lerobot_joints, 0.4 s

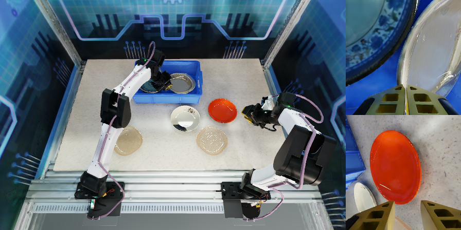R joints -24 88 50 -32 -38 17, 327 -341 86, 51 45 -73, -36 -66 -66, 28. L joints -23 147 137 -56 20 -59, 513 20 60, 21 -45 -87, 45 -75 49, 3. Camera -113 0 846, 50 0 -87, 0 -100 0
{"right_j1.pos": -24.3, "right_j2.pos": 87.9, "right_j3.pos": 50.3, "right_j4.pos": -31.6, "right_j5.pos": -37.9, "right_j6.pos": 16.8, "right_grip.pos": 29, "left_j1.pos": -23.5, "left_j2.pos": 147.5, "left_j3.pos": 136.8, "left_j4.pos": -55.7, "left_j5.pos": 19.6, "left_j6.pos": -58.9, "left_grip.pos": 3}

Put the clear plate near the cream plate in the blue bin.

{"right_j1.pos": -24.3, "right_j2.pos": 87.9, "right_j3.pos": 50.3, "right_j4.pos": -31.6, "right_j5.pos": -37.9, "right_j6.pos": 16.8, "right_grip.pos": 29, "left_j1.pos": -23.3, "left_j2.pos": 147.8, "left_j3.pos": 138.4, "left_j4.pos": -54.1, "left_j5.pos": 19.7, "left_j6.pos": -59.0, "left_grip.pos": 0}
